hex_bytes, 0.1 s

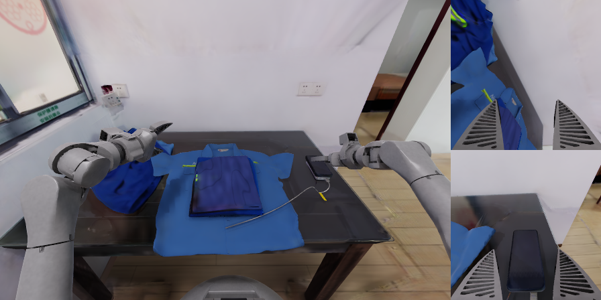R 480 513 711, 3 62 78, 100 1 -5, 113. L -233 329 608, 20 32 93, 40 -89 22, 107. Base. Camera 617, 0 54 84, 100 0 0

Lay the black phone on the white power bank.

8007FE74A7FD7F57EC0C180080080080080080018F800800800
